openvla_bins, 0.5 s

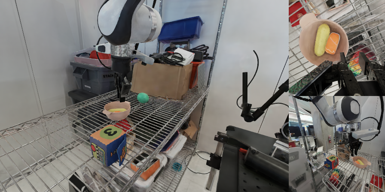R -94 5 577, -9 89 45, 43 44 -79, 29. Camera 345, 4 -93 -37

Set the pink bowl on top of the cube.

124 155 141 128 128 128 84
